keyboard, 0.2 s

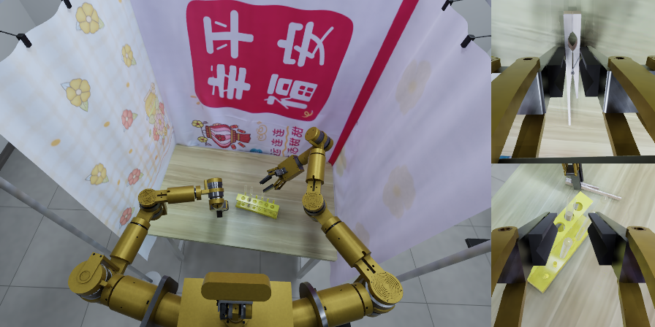R 120 1138 623, -61 79 -10, -34 -14 93, 32. L -106 1336 589, -3 94 33, -99 0 -10, 14. Camera 1358, 2 83 55, 100 -2 0

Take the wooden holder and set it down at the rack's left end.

R> a1 f7 w3 k7 e11 j1 L> w1 x14
